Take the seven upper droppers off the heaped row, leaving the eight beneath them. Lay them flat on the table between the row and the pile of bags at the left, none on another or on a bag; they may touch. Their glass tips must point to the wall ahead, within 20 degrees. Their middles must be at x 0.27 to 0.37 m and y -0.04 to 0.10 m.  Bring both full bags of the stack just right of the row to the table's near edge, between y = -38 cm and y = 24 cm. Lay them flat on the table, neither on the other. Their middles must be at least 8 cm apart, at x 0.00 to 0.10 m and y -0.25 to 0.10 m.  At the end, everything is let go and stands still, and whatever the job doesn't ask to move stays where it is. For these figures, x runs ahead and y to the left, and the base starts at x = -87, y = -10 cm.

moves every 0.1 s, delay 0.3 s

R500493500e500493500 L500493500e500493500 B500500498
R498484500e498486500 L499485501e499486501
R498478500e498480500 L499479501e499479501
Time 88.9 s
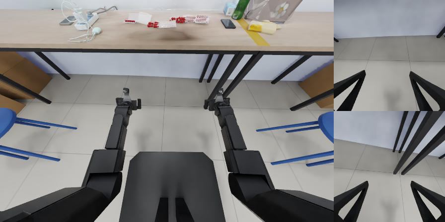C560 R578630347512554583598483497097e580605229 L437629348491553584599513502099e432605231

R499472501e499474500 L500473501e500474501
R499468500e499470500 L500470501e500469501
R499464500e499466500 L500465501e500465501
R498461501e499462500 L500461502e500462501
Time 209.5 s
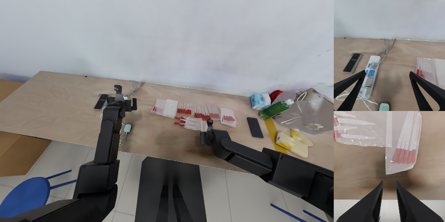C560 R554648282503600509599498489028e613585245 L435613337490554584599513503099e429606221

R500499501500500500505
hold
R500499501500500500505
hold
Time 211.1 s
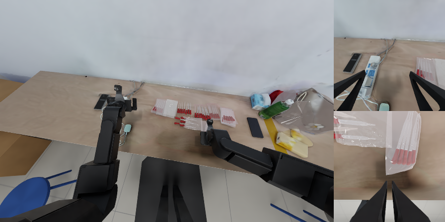C560 R554648283503600509599498489010e613585245 L435613337490554584599513503099e429606221

R499500499500500500505
R500500499
R500500499500500500505
hold
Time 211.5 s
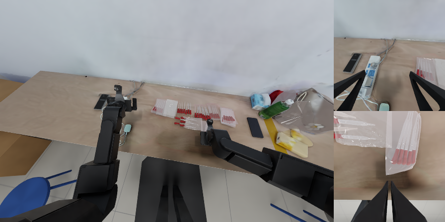C560 R554648283503600509599498489005e613585245 L435613337490554584599513503099e429606221

R500500499500500500505
hold
R500499500500500500505
hold
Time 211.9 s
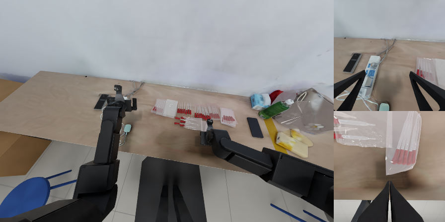C560 R554648283503600509599498489001e613585245 L435613337490554584599513503099e429606221

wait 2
R502499502500500500540
R504499505500500500540
R510499512498500500540
R516500519497500500540
R524500532498501499540
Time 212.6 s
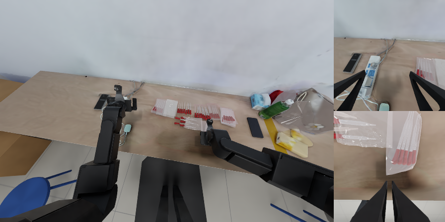C560 R554648283502600509599499489020e613585246 L435613337490554584599513503099e429606221

R530502535496501498526
R529506531497502498510
R525509526498502498500
R519508516
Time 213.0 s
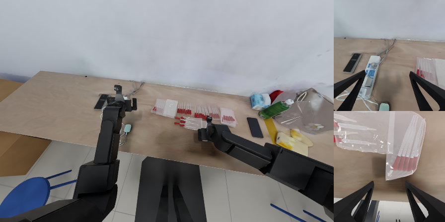C560 R556649288499600502600501492075e615583248 L435613337490554584599513503099e429606221

R515505513501502498500
R508500509
R506498506
R504498505
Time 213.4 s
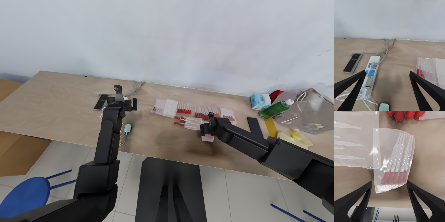C560 R563653295500600498600500492079e616581251 L435613337490554584599513503099e429606221

R505497505
R505497505
R504497504
R504498503
R503498502
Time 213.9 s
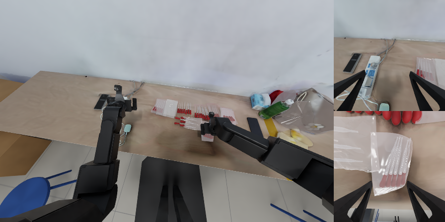C560 R564654296500600499600500492079e616581251 L435613337490554584599513503099e429606221

R501499501
hold
hold
hold
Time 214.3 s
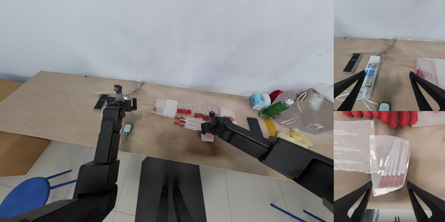C560 R564653297501600500600499491079e616581251 L435613337490554584599513503099e429606221

hold
R501502500500503504500
R501504501501506508500
R505508498501506508500
R505515488498505508500
R505515488498504504500
R505513492498503501500
R500510492
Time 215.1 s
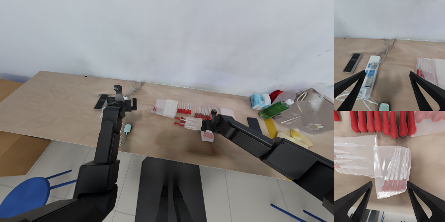C560 R564654300489599503598512486079e617581248 L435613337490554584599513503099e429606221

R498510491
R497507490
R497506490
R496505490
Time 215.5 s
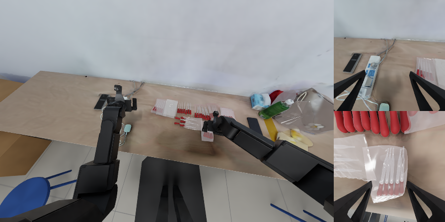C560 R567657300487599503597513482079e617582245 L435613337490554584599513503099e429606221

R496505490
R496505490
R496505490
R496503493
R496501497
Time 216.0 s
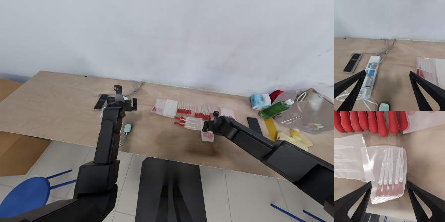C560 R567657300488599503597513482079e617582245 L435613337490554584599513503099e429606221

R497500499
hold
R499500499500500500494
R499500499500500500494
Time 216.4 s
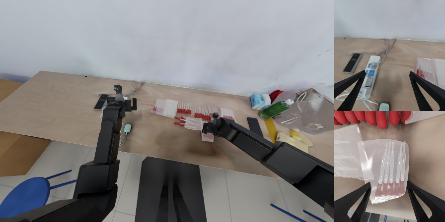C560 R566658298487599502597513482079e617582244 L435613337490554584599513503099e429606221

R499500500500500500489
R500499500500500500489
R500499500500500500489
R501499500500500500489
